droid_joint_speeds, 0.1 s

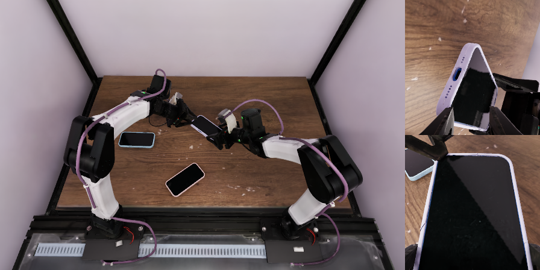R joints 26 94 43 17 -31 -4, 344 -47 104, 43 76 -49, 78 -58 -22, 75. L joints -21 107 80 -31 41 -48, 381 44 141, 14 -75 -65, 20 -62 76, 26. Camera -148 4 845, 54 0 -84, 1 -100 1

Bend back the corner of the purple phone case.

[0.00, 0.00, -0.01, 0.02, 0.00, 0.00, 0.35, -0.01, -0.02, -0.01, 0.00, -0.01, -0.01, 0.71]
